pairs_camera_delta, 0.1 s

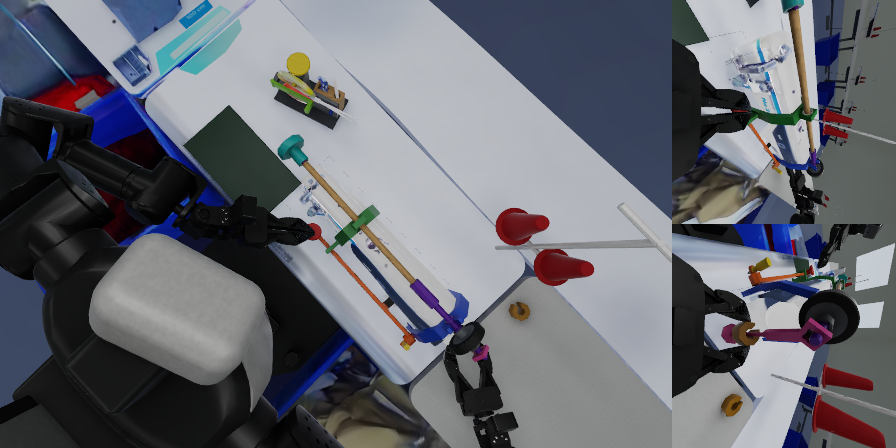R 301 281 983, -15 -83 54, 99 -16 2, 45. L -60 22 940, 87 11 49, 4 96 -29, 0. Camera 1104, 0 -7 -100

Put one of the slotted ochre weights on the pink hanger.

R: position x=+1 y=-2 z=+7 rotation rx=+0.4 ry=+0.1 rz=-0.2 grip=-45 | L: position x=+0 y=+0 z=+0
